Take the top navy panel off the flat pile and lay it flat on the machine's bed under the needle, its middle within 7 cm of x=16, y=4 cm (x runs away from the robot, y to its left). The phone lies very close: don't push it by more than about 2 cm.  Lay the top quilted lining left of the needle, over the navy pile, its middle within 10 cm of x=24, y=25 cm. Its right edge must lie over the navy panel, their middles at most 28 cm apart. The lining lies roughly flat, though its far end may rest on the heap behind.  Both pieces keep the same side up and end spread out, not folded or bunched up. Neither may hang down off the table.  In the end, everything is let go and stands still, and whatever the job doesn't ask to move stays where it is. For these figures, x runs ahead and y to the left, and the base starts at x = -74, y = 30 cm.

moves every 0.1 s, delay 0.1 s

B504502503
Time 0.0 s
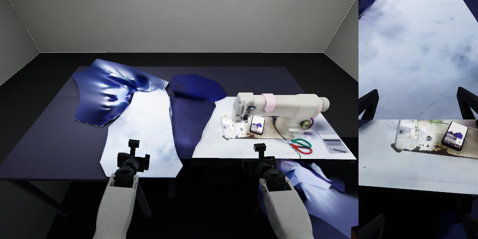C546 R584684359508561579599486500089e574655208 L446680365497558581599513495089e447655212 E500547

L499497501 B509504503
L499497501 B513506503
L501498501 B517507503
B518508503
B519508503
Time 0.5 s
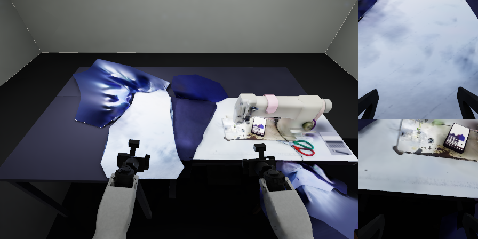C547 R586681358507561579599486502089e578652207 L448677363496558581599513496090e451652210 E500547

B519508503
B519508503
B518508503
B518508503
B518508503
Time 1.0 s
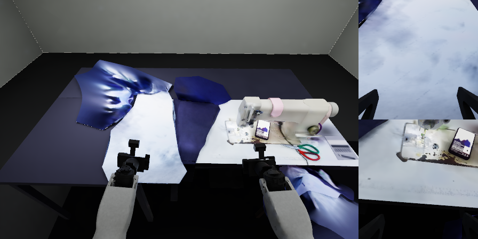C546 R586684361507561579599486502089e580655210 L448681364495558581599513497090e452655212 E500547

B518507503
B518507503
B518508503
B519508503
B519508503
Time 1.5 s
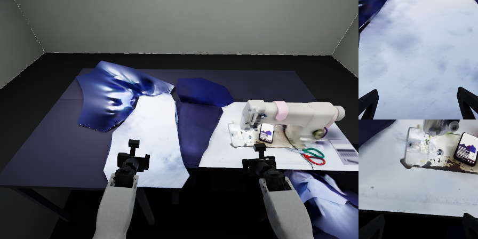C546 R587683364508561579599486501089e578654213 L449680369496558581599513495090e451654216 E500547

B519508503
B519508503
B518508503
B518508503
B518508503
